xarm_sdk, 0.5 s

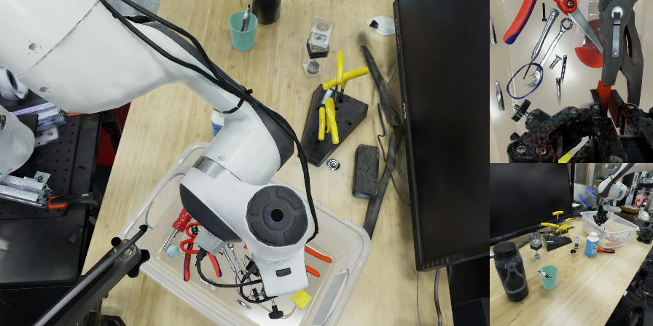R 581 -273 67, 4 16 -99, 60 79 15, 14. Camera 517 -466 815, 3 45 -89, 100 -6 0
arm.set_servo_cartesian([580.7, -272.9, 67.1, 171.4, -3.4, 143.2])
arm.set_gripper_position(135)

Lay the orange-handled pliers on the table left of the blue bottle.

arm.set_servo_cartesian([580.4, -272.8, 65.5, 172.0, -3.4, 143.3])
arm.set_gripper_position(0)
